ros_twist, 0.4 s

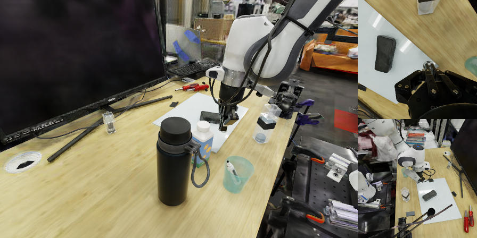R 445 28 79, 0 1 -100, -64 77 0, 9. Camera 301 555 448, 44 -70 -55, -83 -56 5

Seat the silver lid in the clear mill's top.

twist: {linear: {x: -0.145, y: -0.166, z: 0.157}, angular: {x: 0.00, y: 0.00, z: 0.00}}
gripper: {position: 0.000}
